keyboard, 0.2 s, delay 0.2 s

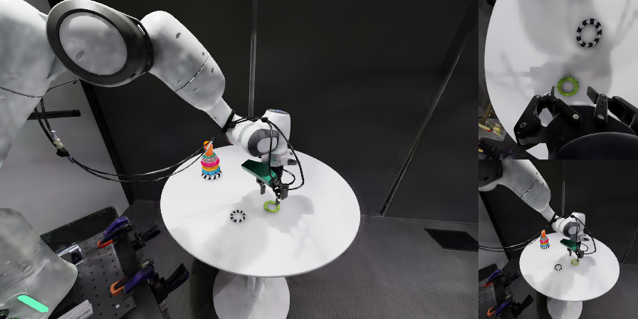R 122 489 548, 0 100 -4, -60 3 80, 78. Camera 544, 0 49 87, 100 0 0

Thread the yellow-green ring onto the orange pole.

-
